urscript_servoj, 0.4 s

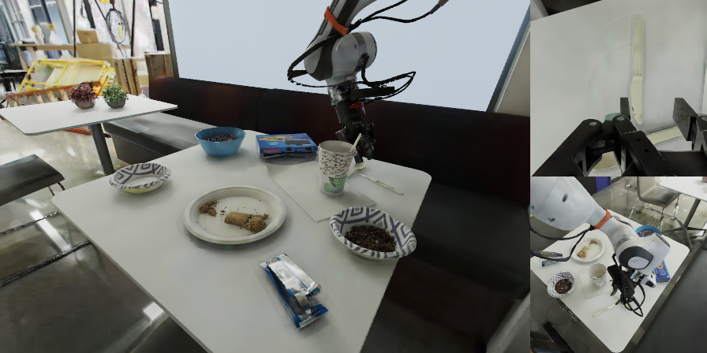R joints -7 55 -24 -89 17 108 -18, 469 -248 58, -51 19 -84, 33 94 1, 46. Camera 268 471 345, 55 -70 -45, -79 -62 0
servoj([-0.1167, 0.9681, -0.4124, -1.5503, 0.2996, 1.8781, -0.3091])
rq_move(122)

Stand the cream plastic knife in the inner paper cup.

servoj([-0.1222, 0.9569, -0.4110, -1.6088, 0.3257, 1.9671, -0.3132])
rq_move(121)
